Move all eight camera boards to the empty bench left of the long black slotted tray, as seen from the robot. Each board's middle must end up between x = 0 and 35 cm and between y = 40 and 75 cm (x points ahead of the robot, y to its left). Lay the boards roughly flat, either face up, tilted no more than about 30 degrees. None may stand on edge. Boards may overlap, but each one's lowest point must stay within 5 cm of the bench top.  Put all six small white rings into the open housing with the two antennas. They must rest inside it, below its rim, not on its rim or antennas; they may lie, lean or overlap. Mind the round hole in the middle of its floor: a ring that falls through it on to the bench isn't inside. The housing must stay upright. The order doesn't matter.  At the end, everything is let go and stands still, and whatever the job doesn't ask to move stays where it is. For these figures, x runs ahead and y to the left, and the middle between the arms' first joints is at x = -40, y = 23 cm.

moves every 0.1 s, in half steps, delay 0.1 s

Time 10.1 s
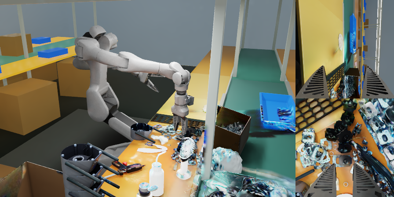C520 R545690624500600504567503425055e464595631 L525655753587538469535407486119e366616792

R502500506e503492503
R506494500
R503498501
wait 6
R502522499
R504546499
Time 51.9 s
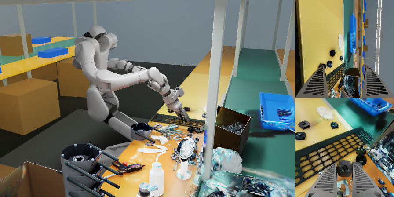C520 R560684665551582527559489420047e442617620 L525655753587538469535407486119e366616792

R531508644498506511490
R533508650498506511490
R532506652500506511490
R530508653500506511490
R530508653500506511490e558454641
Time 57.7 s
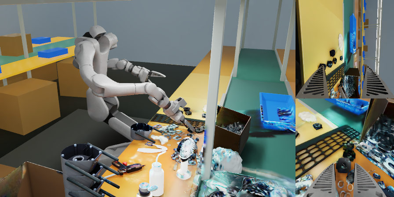C520 R566697649562573527546494411059e431622614 L525655753587538469535407486119e366616792

R510502509
R506496504499500498479
R505496502499500498479
R503498503499500498491
R501498504501500497492
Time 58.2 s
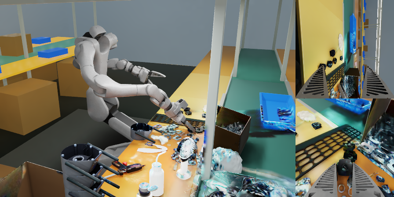C520 R567698650563573527546494411047e433622616 L525655753587538469535407486119e366616792

R501498504502498499492
R497488499
R499472496
R496454495
R497444491
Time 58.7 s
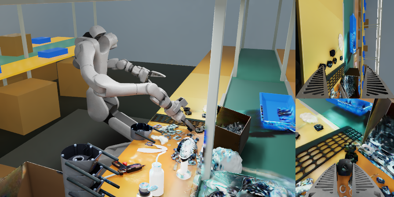C520 R567693651562573529547495412047e433621615 L525655753587538469535407486119e366616792

R497450491
R497462492
R500478494
R501490496
R501496497e499506504
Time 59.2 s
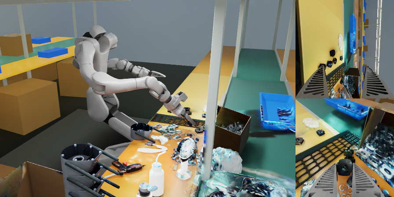C520 R566686650563573528547494412047e433618613 L525655753587538469535407486119e366616792

R501496497
R495506504
R496504501
R496502501
hold
hold
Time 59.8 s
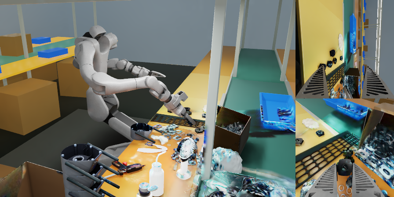C520 R566685650563573528546494412047e433619613 L525655753587538469535407486119e366616792

hold
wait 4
R497496522
R496494546
R490494584498498505490
R488496607497496510490
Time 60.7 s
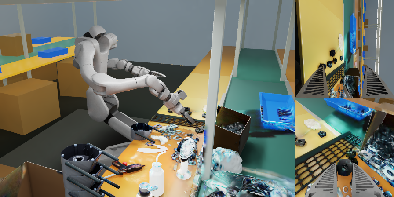C520 R565685658562574527546494411046e436620617 L525655753587538469535407486119e366616792

R487494628498492513490
R490494636497492516490
R491496639496490518490
R490498642497490520490
R488500643497490520490
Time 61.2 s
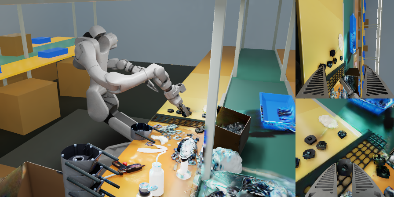C520 R561686690547584528552500414046e452619634 L525655753587538469535407486119e366616792

R485502644497488520490
R485502644495490521490e570446609
R486500642494490519490e563434613
R502490633496494512490
R496494640500494511490
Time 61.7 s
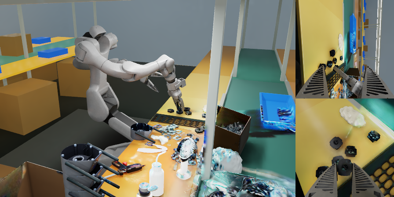C520 R556689723528592528557507418046e467611661 L525655753587538469535407486119e366616792

R493514622499496504490
R498524601
R498536558e494492547
R498540530e497498520
R513522506
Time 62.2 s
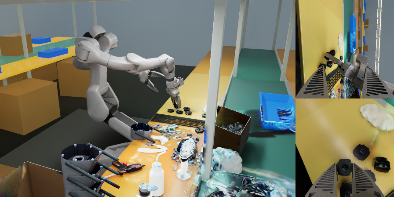C520 R553697743525593528558509419046e468605680 L525655753587538469535407486119e366616792

R508510505
R507504502499500498514
R504502501499498498511
R504498501499498498508
R508498499
